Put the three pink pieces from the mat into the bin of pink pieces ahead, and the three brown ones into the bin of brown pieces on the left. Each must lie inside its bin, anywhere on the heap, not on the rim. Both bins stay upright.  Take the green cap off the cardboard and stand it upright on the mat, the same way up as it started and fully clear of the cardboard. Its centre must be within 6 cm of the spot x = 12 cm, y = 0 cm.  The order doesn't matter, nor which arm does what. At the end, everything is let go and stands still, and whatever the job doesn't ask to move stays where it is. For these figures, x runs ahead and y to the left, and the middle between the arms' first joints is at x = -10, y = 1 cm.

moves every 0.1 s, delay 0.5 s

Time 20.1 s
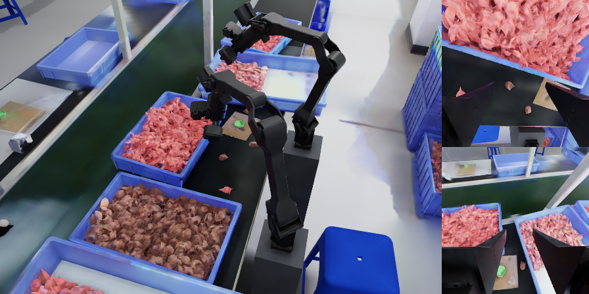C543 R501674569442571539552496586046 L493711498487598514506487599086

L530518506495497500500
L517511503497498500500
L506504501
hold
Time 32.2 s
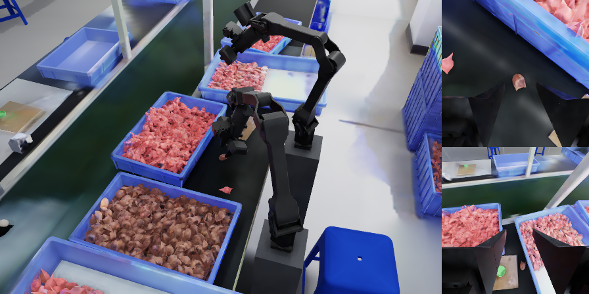C543 R501674569442571539552496585046 L501734494468594486470504595055

L500500499499500500482
L500500501500500500485
L500501501500500500485
L500501500500500500485
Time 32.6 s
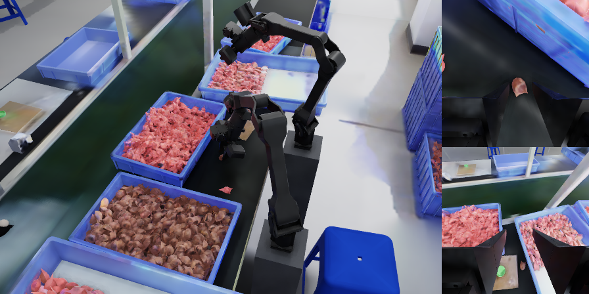C543 R501674569442571539552496585046 L500737494468594486470504595029

L500477500
L500454500
L493450482501492499495
L486459462502485498500
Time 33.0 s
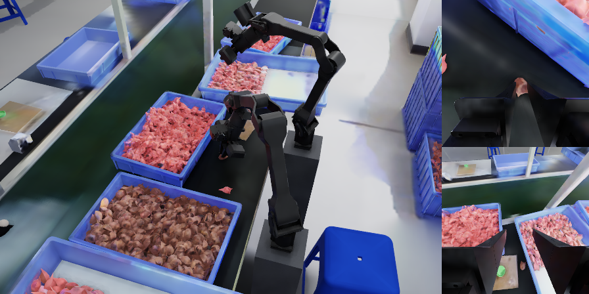C543 R501674569442571539552496585046 L500737494468594486470504595016

L482465452503481497500
L482465453503481497500
L490479472502489498500
L497493491501496499500
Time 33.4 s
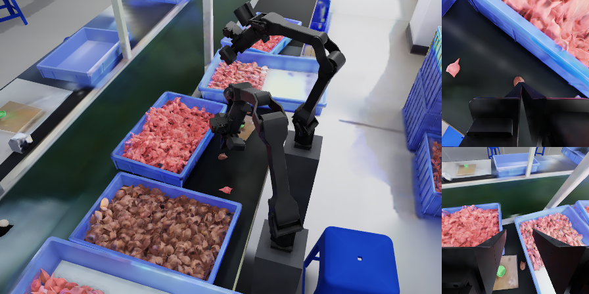C543 R501674569442571539552496585046 L499723492469594486468504595000

L502500501
hold
hold
L500493499499500500540
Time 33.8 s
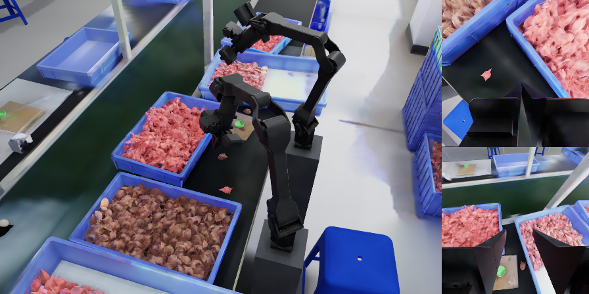C543 R501674569442571539552496585046 L492711476476595482445502584000

L500487499499500500540
L500490500500500500540
L501497500500500500524
L500501501500500500507
hold
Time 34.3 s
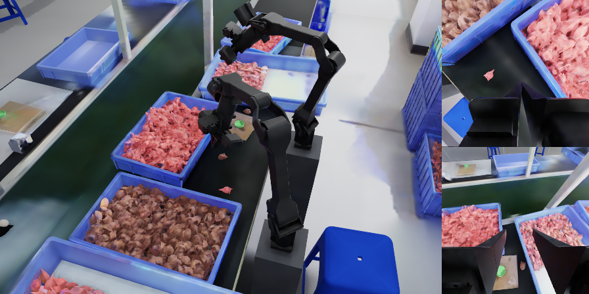C543 R501674569442571539552496585046 L492710477476596483446502584009

hold
hold
hold
L503513514499504501500
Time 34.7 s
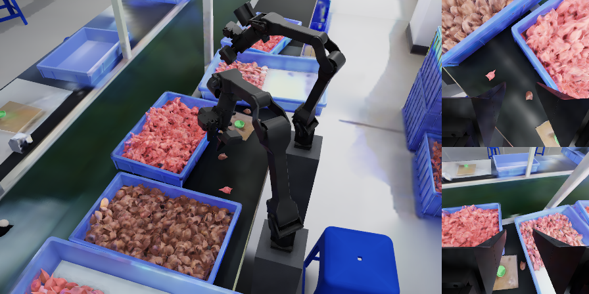C543 R501674569442571539552496585046 L492708476476596482446502584056

L512545543498511503500
L525573562496516504500
L526566550496514503500
L514533522498507501500
L502506504
hold
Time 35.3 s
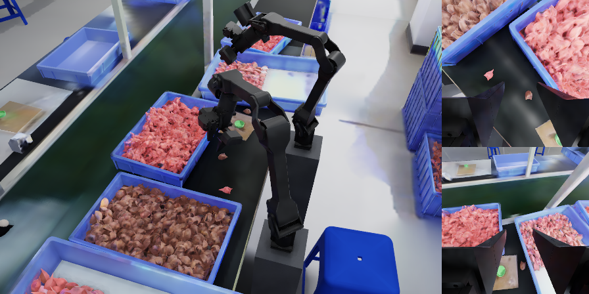C543 R501674569442571539552496585046 L493712480475595482449502586056

hold
hold
hold
L500502500500500500495
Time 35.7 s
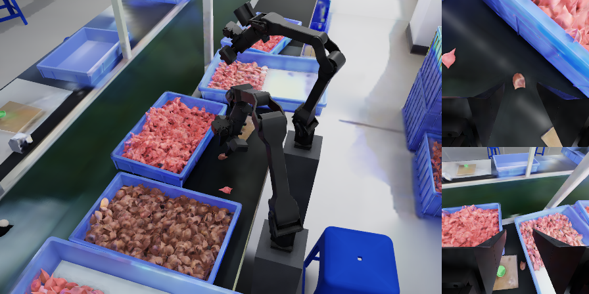C543 R501674569442571539552496585046 L500732495469594483462504592056

L499504500500500500495
L499505500
L500505500
L500505499
L500505500
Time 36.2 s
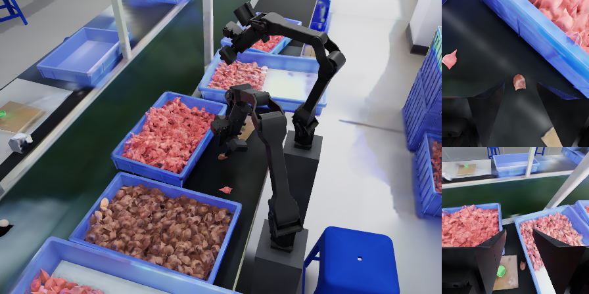C543 R501674569442571539552496585046 L501732495469594483462505592050

L499505500
L499505499
L499505499
L500506499
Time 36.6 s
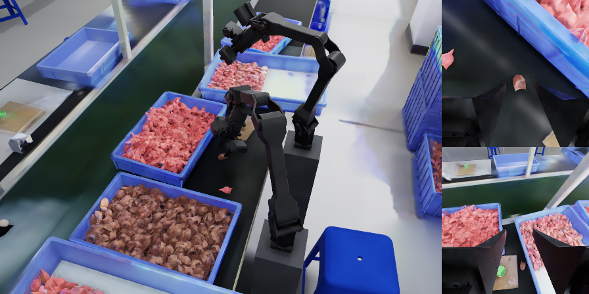C543 R501674569442571539552496585046 L500734495469594483462504593051

L500505500
L500505500
L499505499
L499506499
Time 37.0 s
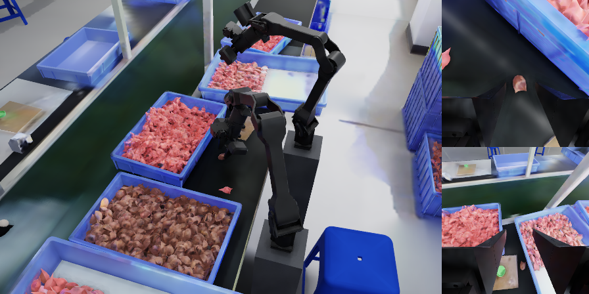C543 R501674569442571539552496585046 L500735495469594483462504593051

L499505500
L500505500
L499504500
L500505500
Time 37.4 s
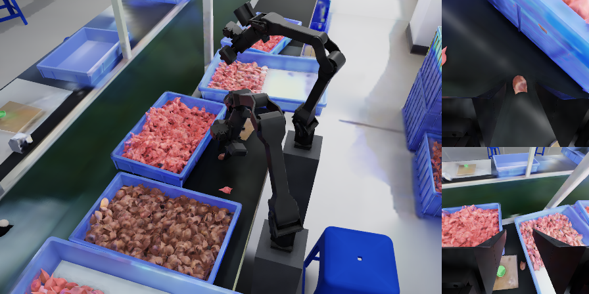C543 R501674569442571539552496585046 L500737495469594483462504593051

L500500500
hold
hold
hold
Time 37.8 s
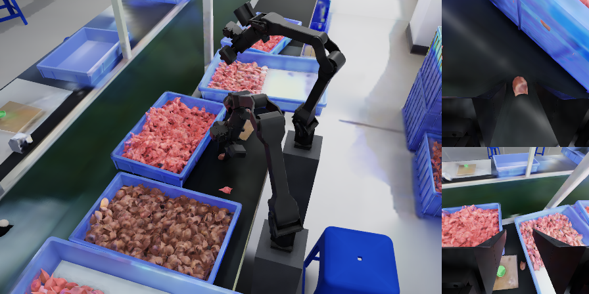C543 R501674569442571539552496585046 L500738495469594483462504593051

L501500500
hold
L499500500500500500460
L500499501501500500460
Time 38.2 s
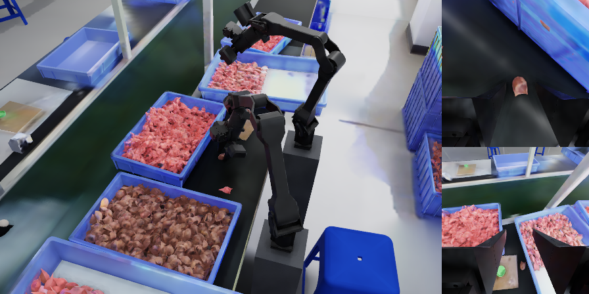C543 R501674569442571539552496585046 L499738495469594483463504593051

L501500500500500500465
L501500500500500500480
L500500500500500500480
L500500500500500500480
L500476500
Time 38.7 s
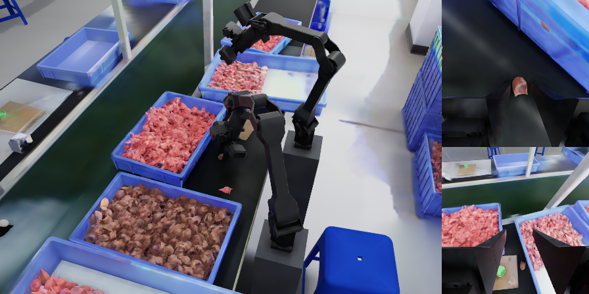C543 R501674569442571539552496585046 L499738495469594483462504593029

L501453500
L497441490502493499490
L493442481503485498490
L494466485502488498490
L498488495501496500490
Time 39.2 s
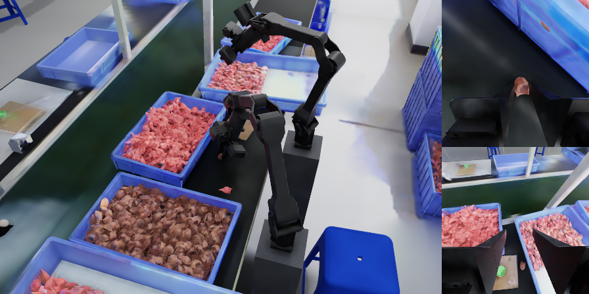C543 R501674569442571539552496585046 L499737495469594484462504593021

hold
hold
hold
hold
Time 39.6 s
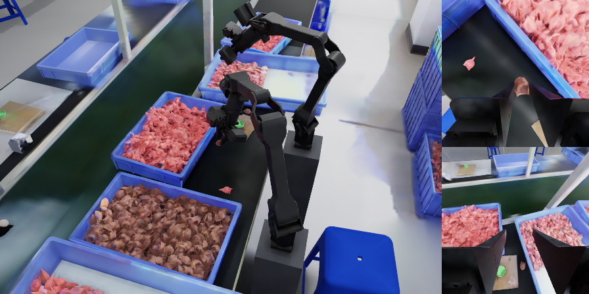C543 R501674569442571539552496585046 L498717491473594482452503587021

L496499496500499500490
L484499484501494499490
L469499468502487498490
L459499452504481497490
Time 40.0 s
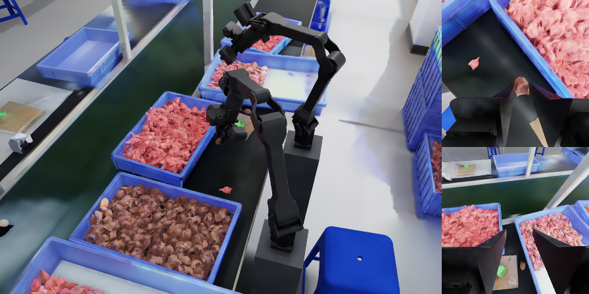C543 R501674569442571539552496585046 L498716491473595482450502587021

L455499438505476497490
L457500426506473498490
L463502419506472498490
L473504417506472498490
L483504421506473499490
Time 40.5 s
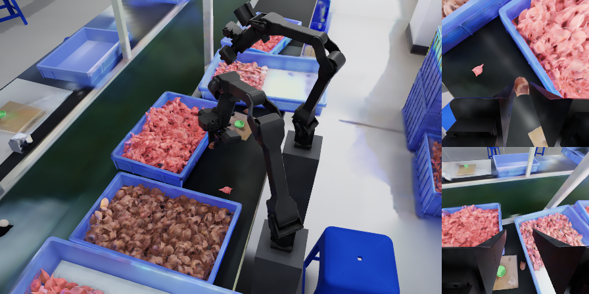C543 R501674569442571539552496585046 L489715482477595481440502580021

L493504429506475500490
L499506441505479500490
L503505456504484500490
L503503474503490500490
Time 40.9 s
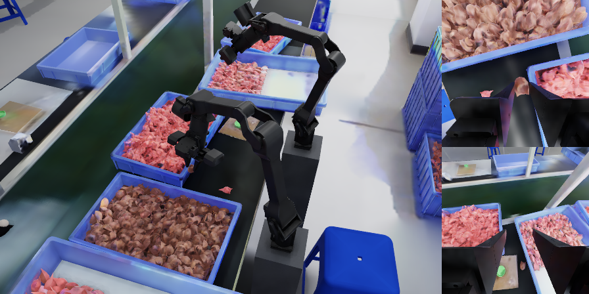C543 R501674569442571539552496585046 L473715453487597481415499553021

L501501490501496500490
hold
hold
hold
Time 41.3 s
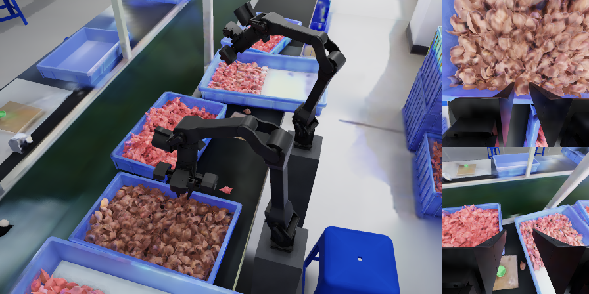C543 R501674569442571539552496585046 L470717427493599485403497522021

hold
hold
L500506500
L501512500
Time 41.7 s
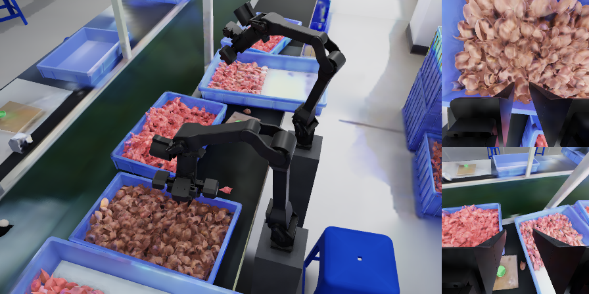C543 R501674569442571539552496585046 L471717423494599487401496516021

L500515500
L500515500
L500515500
L500512500500501500490
L500505500500501501522
L500500500500500501522
L500499500500500500521
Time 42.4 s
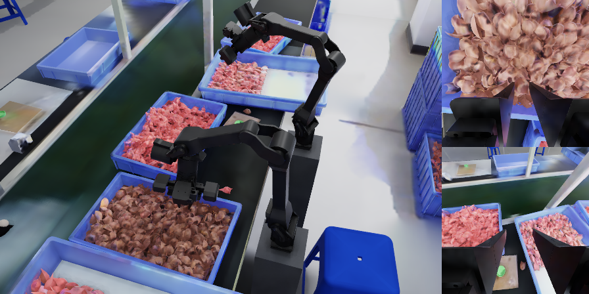C543 R501674569442571539552496585046 L471722423494599487401496516021

L500498500
L500480500506498501500
L500462501512495502500
L500451501515494503500
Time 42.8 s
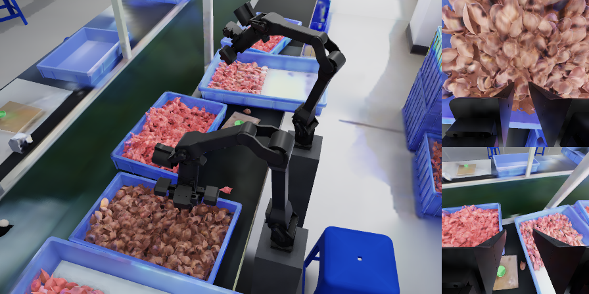C543 R501674569442571539552496585046 L471725423493599487402495517032

L500451501515495503500
L500470501509497502500
L500489500503499501500
hold
